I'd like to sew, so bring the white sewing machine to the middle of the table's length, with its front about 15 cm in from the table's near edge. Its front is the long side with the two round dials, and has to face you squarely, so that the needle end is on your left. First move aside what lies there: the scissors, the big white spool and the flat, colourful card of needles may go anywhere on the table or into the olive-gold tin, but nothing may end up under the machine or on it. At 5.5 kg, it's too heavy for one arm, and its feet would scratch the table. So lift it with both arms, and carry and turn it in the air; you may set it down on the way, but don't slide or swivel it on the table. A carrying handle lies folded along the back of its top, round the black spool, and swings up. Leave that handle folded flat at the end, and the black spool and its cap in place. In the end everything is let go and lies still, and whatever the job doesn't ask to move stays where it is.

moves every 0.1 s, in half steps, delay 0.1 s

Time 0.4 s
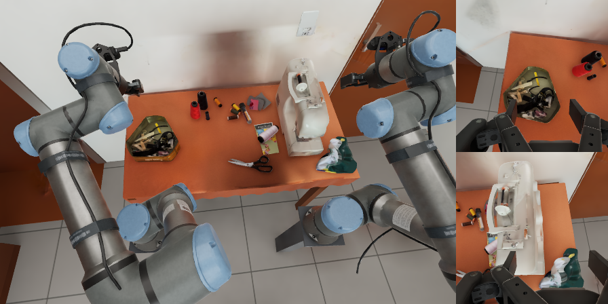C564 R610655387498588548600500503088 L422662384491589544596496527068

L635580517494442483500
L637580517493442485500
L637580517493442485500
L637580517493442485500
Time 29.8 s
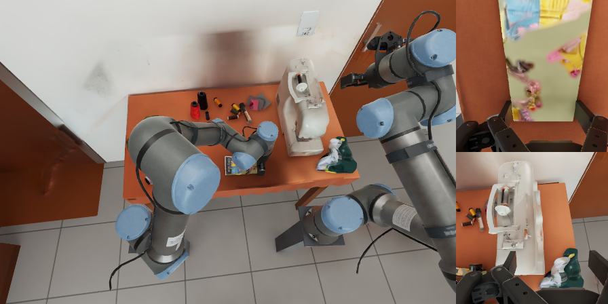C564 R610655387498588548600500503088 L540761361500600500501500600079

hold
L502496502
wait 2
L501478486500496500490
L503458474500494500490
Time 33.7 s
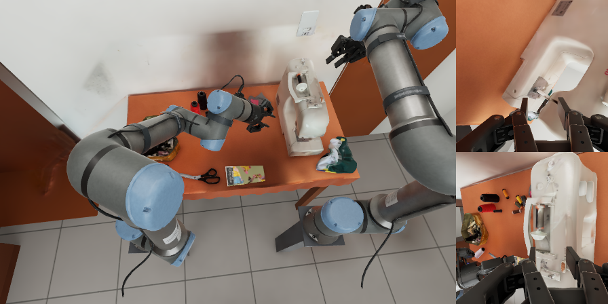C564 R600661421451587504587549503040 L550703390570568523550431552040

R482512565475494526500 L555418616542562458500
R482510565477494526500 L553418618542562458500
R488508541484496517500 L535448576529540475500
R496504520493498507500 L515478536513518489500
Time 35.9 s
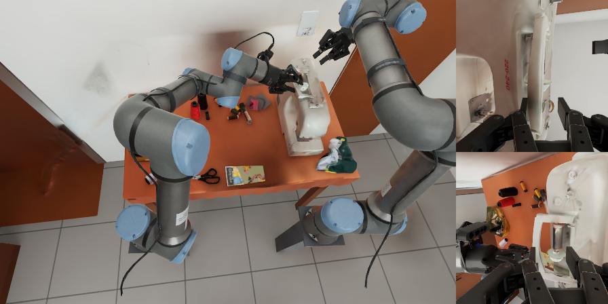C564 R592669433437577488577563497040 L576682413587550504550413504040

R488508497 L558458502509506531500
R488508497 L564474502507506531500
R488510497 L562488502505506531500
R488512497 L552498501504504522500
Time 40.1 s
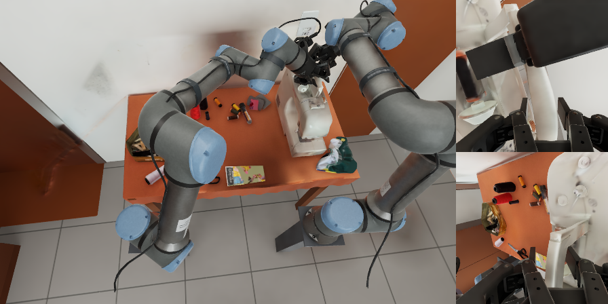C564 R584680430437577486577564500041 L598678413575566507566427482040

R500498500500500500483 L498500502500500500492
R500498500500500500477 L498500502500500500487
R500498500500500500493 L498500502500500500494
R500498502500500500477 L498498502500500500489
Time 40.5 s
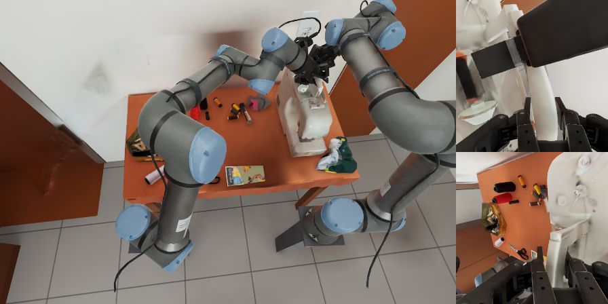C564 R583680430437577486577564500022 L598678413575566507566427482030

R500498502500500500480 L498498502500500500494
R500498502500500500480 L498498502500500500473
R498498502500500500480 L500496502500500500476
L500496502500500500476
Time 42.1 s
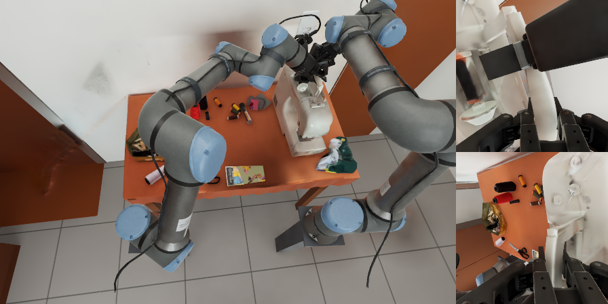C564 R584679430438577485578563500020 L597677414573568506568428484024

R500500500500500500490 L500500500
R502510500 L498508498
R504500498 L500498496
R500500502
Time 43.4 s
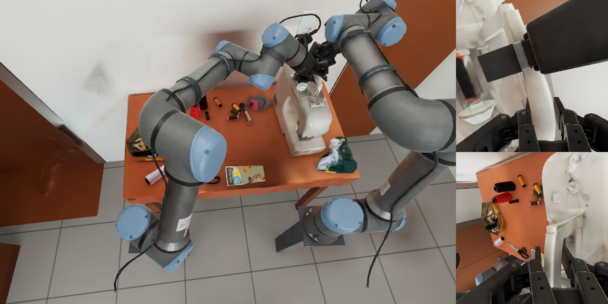C564 R583679430438577485578563500034 L597677415573568506568429484035

hold
hold
L500496498
L500496498
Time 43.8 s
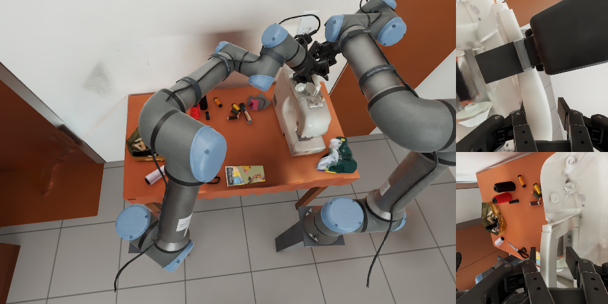C564 R583679430438577485578563500040 L597677415573568505568428484040

L500496500
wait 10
R498500500 L498500500
R498498500 L494504501
R500496500 L490502501
R504492500 L488502503
R522472506 L472482499
R537454510 L456468498
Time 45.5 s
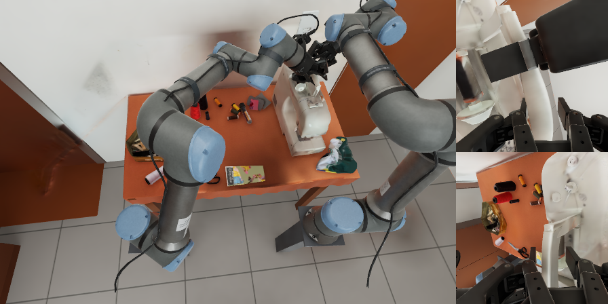C564 R583678430438577485578563500040 L596677415574567506567428484040

R549442513 L444454497
R549442511 L444454497
R551442513 L446454497
R549444511 L444456497
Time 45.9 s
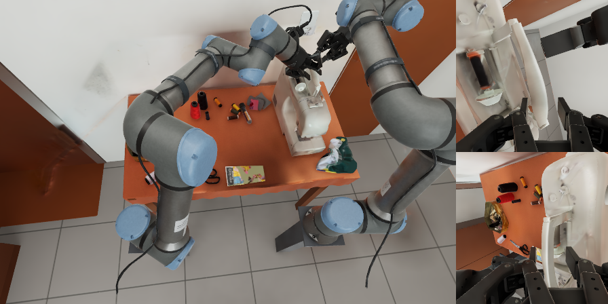C564 R591667432438577485578563500040 L587668414574567506567428484040

R534462497504498500500 L457468508498498502500
R522480482510496501500 L468480517496494502500
R513492471514494501500 L480490524492492499500
R510494481510496501500 L484498517494494499500
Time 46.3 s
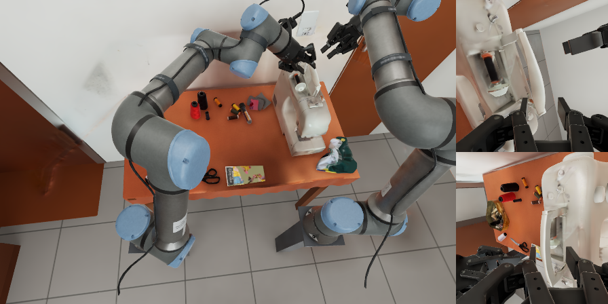C564 R597661431438577487578563504040 L580662415573568506568428486040

R504498480510496503500 L490500519494492499500
R500502476512494503500 L495504526494490499500
R501502466516494504500 L494504536490488499500
R501500468514494501500 L494510536490488499500
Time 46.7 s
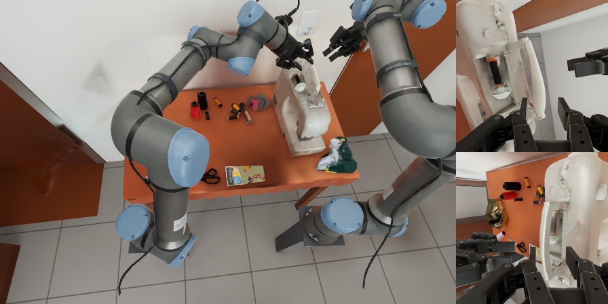C564 R598661428437577490577564510040 L578661418574567507568427491040

R500502476510496501500 L495510526492490501500
R500502476512494501500 L495510526492490499500
R501504474512494501500 L495510530492490499500
R501502468516494504500 L494512536488488499500
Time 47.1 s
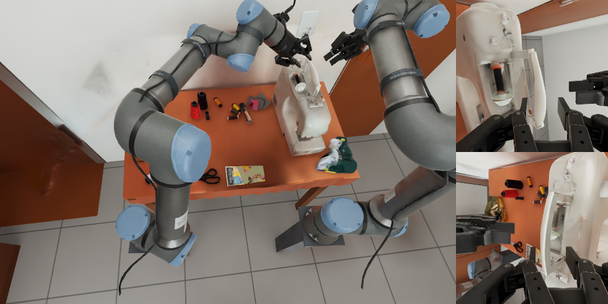C564 R597661422437577494575563518040 L577661424574567509567426500040

R501502468514494503500 L497510534490488499500
R501502474512496503500 L495510526492492501500
R494508479508496501500 L504516520494494499500
R490514483508496501500 L512524519494496501500
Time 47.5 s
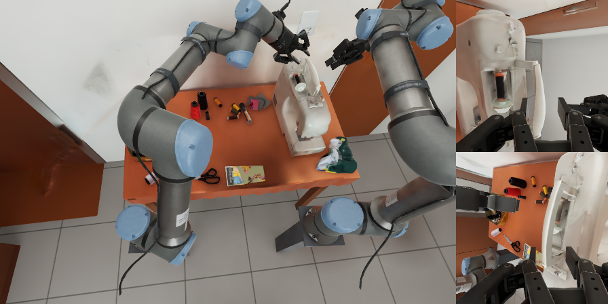C564 R597661417436577498574563526040 L577661429574567510566425508040

R486518483508496501500 L516528522494494499500
R489512489506498501500 L513520513
R488512495 L511520507
R488514499 L514522503
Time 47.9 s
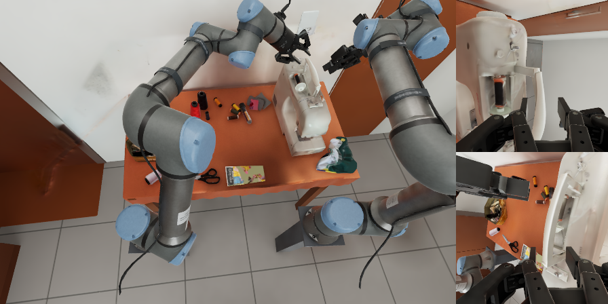C564 R595664414435576500573562530040 L579664431574566510565425511040

R486518499 L516524504
R486516501 L514522503
R488514501 L514520503
R488514501 L512520503
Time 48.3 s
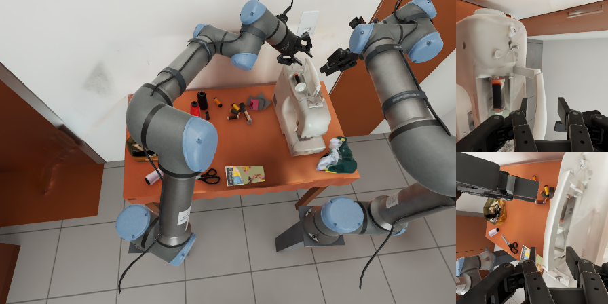C564 R593667414436576500573561530040 L581666431574566510565425511040

R492510499 L510518503
R492510499 L508516503
R492508499 L508516503
R492510499 L510516503
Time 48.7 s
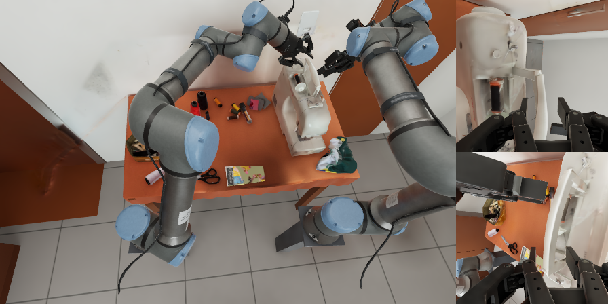C564 R592669414436576500573561530040 L583667432574566510565425511040

R492508499 L508516503
R494508499 L508516503
R494506499 L506514505
R494506499 L506514503
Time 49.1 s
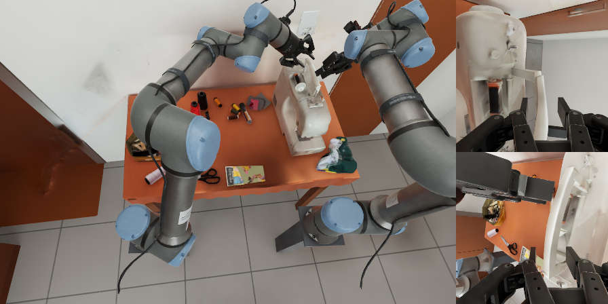C564 R591670414436576500573561530040 L584669432574566510565425511040

R494504501 L506512503
R496504502 L506514503
R496504502 L504516502
R496506500 L504514502
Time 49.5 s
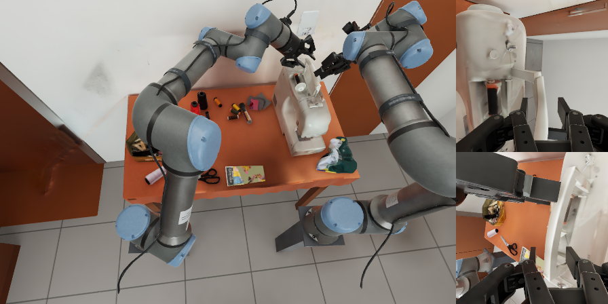C564 R590670414436576500573561530040 L585669432574566510565425511040

R494508499 L504514502
R496506500 L504514502
R496504500 L504512502
R496504500 L506512503
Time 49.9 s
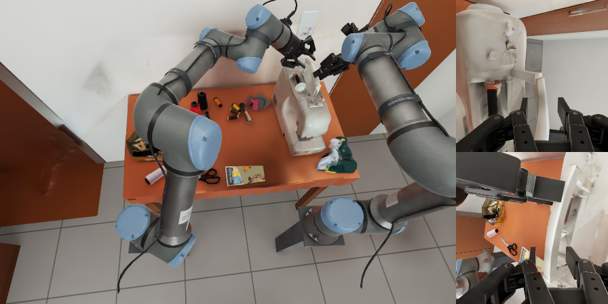C564 R589672414436576500573561530040 L586670432574566510565425511040

R496504500 L506514503
R496504500 L506514503
R496504500 L504512502
R496504500 L502512502
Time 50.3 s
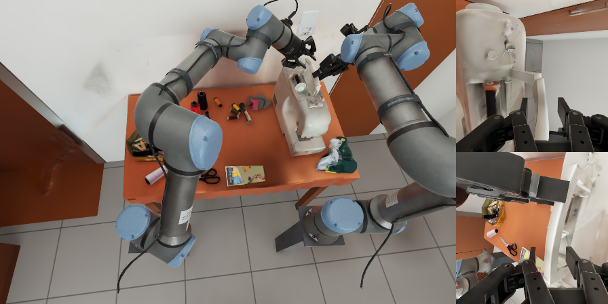C564 R589672414436576500573561530040 L587671432574566510565425511040

L500510502
L500510502
L500510500
L500508500
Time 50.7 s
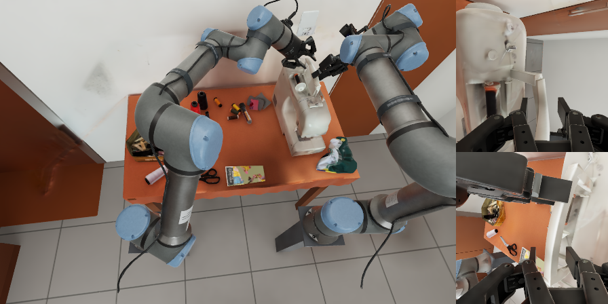C564 R588673414436576500573561530040 L587671432574567510566425512040

L500504500
hold
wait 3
R492508501 L510510501
R484518500 L520520502
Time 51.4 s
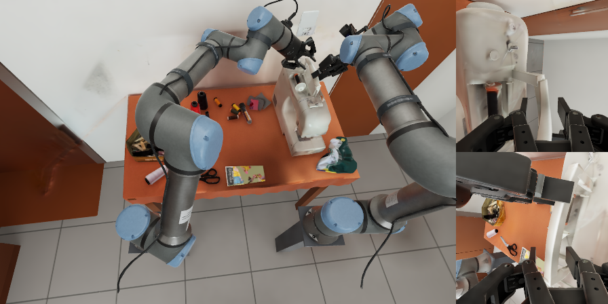C564 R588673414436576500573561530040 L587672433574567510566426512040

R476526500 L530530505
R474528499 L530530505
R476524500 L526528505
R480522500 L522522502
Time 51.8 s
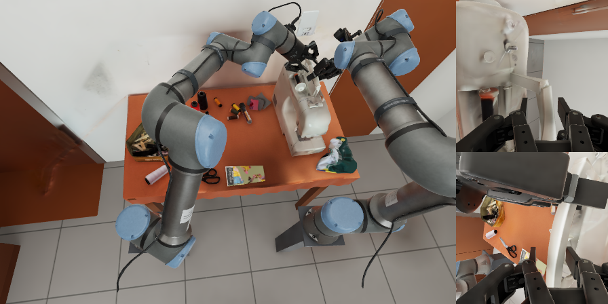C564 R584677414435576500573562530040 L591677433574567510566426512040

R490512499 L512512501
R496506500 L506506501
hold
hold
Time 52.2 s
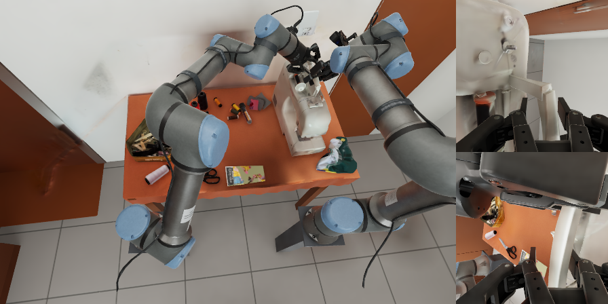C564 R582679414435576500573562530040 L594679433574567510566426512040

R500500500500500500491 L500500500500500500495
R500500500500500500491 L500500500500500500495
R500500500500500500486 L500500500500500500490
R500500500500500500494 L500500500500500500494
R500500500500500500489 L500500500500500500490
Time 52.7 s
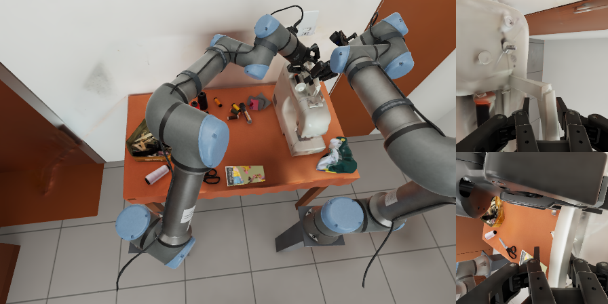C564 R582679414435576500573562530028 L594679433574567510566426512033

R500498500500500500495 L500500500500500500494
R500498500500500500491 L500498500500500500490
L500498500500500500495
R500498500500500500490 L500498500500500500491
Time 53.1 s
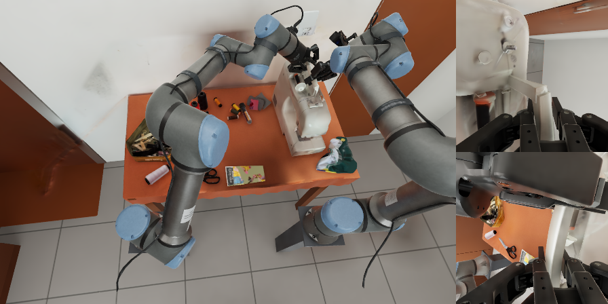C564 R582679414436576500573562530020 L593679433574567510566426512023

R500498500500500500491 L500496500
R500498500500500500481 L498494500502500500480
R500498500500500500481 L498496500500500500482
R500498500500500500481 L498496500502500500482
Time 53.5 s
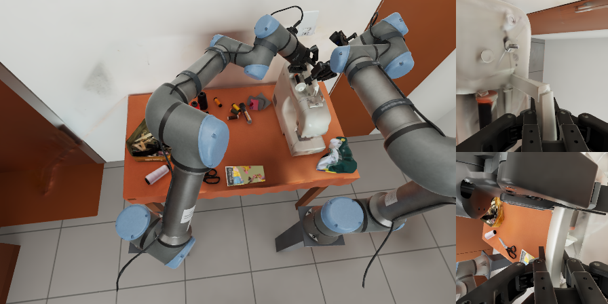C564 R582679414436577500573561530019 L593680433574567510566426512019

L498496500500500500482
L498496500
L498496500
L498496500
L498496500
L498496500
L498496500
L498496500
L498496500
L498496500
L498496500
L498496500
L500494500
R500498502 L500492500
L500492500
R500496502 L500490500
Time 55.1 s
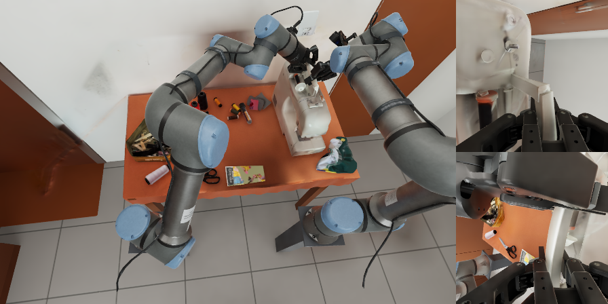C564 R582679414436577500573562530019 L593680433573567510566426512019

R500496502 L500488500
R500496502 L500488500
R500496502 L500486500
R500496502 L502484500
R500496502 L502484500
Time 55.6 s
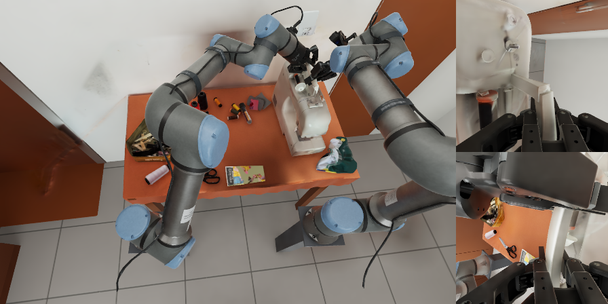C564 R582679414436577500573562530019 L593680433573568509567426513018

R500496502 L502484502
R500496502 L502484500
R500496502 L502484500
R500496502 L502484500
R498496502 L502484500
R498496502 L502486500
R498496502 L502486500
R500496502 L502486500
R500496502 L502486500
R500494502 L502484500
R498492502 L500482498
R500490504 L500478498
R500488504 L498478496
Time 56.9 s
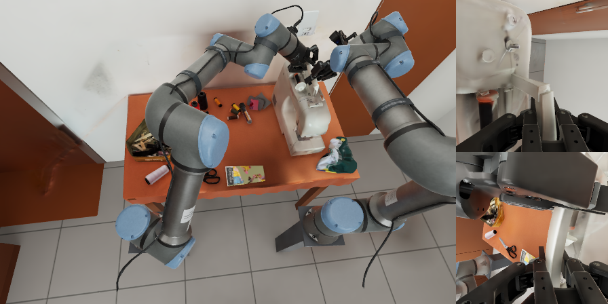C564 R582679414436577499573561529019 L593679433573568509567427513018

R500486504 L498474496
R500486504 L500474496
R500484502 L502472496
R498482502 L502470498
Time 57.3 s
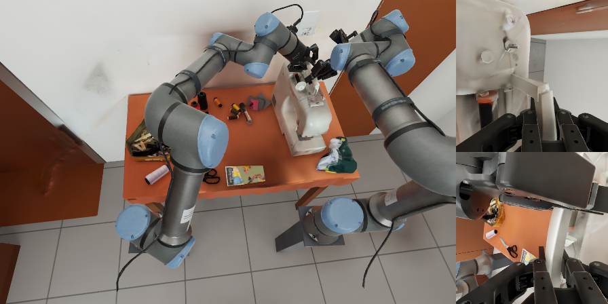C564 R582677414436577499573562529019 L593678433573568509567427513019

R498482500 L502468496
R500482502 L502470496
R500486502 L502472496
R500490502 L500476496
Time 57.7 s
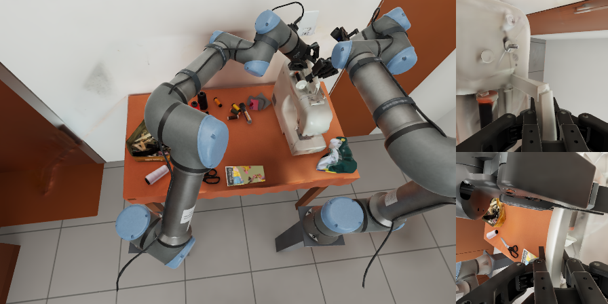C564 R582675414436577499573561529019 L593676433573568509567427513019

R500494502 L501482494
R498494502 L501482494
R500494502 L502482496
R500494502 L502482496
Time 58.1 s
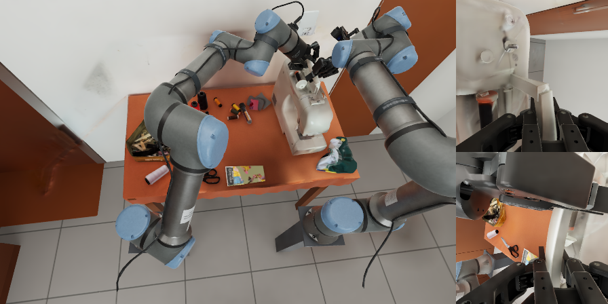C564 R582675414436577499573562529019 L593676433573568509567427513019

R500494502 L502482496
R500494502 L502482496
R500494502 L502482496
R500494502 L502482496
R500494502 L502482496
R500494502 L502482496
R496494502 L501480494
R494492499502502500490 L499480492502504498490
R484490494502510500490 L493478485502510498490
R477488490504514500490 L490476477502516498490
R469486487504518500490 L486474475502520496490
R469484485502518502490 L486472475502520496490
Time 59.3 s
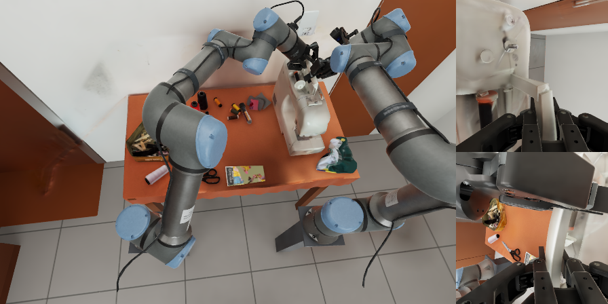C564 R579674413436577503575561525019 L591675431573568505568427509019

R469486485502518502490 L487474473502520498490
R471484487502518502490 L485474472502518498490
R471486489502518500490 L481474472502520498490
R471484491502518500490 L481474472500520496490
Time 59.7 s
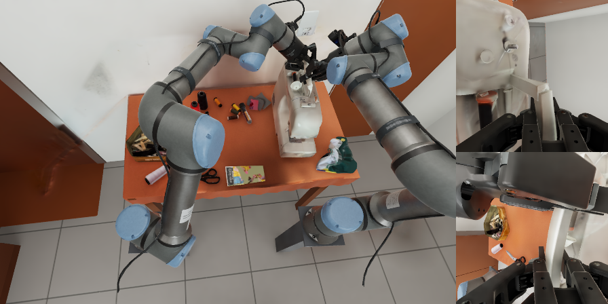C564 R574673410437577511577562516019 L588673427573568497568427501019

R473486489502518500490 L483476470500520498490
R473486491504518500490 L484474474502518498490
R473488489502518500490 L485478472502518498490
R469492489502518500490 L484480474502520498490
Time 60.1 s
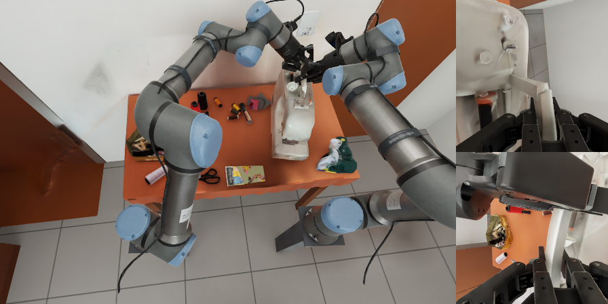C564 R569671408438577518578562507019 L585672423572568488568427493019

R469494489502520500490 L483482472500520498490
R469494489504520500490 L483484472500522498490
R475496491502516500490 L486486475500518496490
R475492491502516500490 L484484476502518496490
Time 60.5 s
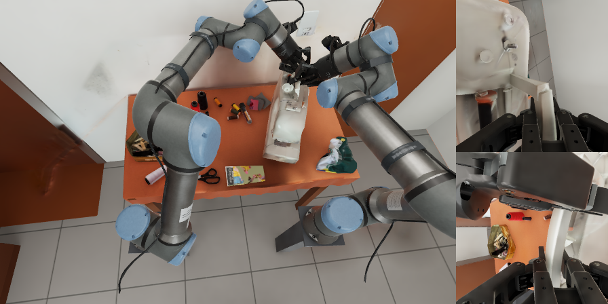C564 R564671405441577525579561497019 L581672418570568479566427485019

R475494493502516500490 L482484478502516498490
R473492491504518500490 L482484476500516498490
R477492494504514500490 L484484478500514498490
R478494494502514500490 L488486481502514498490
